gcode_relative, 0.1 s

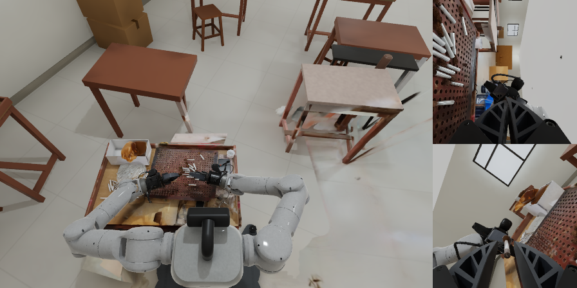R 398 100 177, 19 98 7, 57 -5 -82, 21. L 397 172 172, 36 -93 0, 2 1 100, 3. Camera -129 -11 1255, 56 -1 -83, 1 -100 2

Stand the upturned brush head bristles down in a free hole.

T1 G91 G1 X0.0 Y0.0 Z0.0 A0.0 B0.0 C0.0 S0.0
T2 G91 G1 X0.0 Y0.0 Z0.0 A0.0 B0.0 C0.0 S0.0
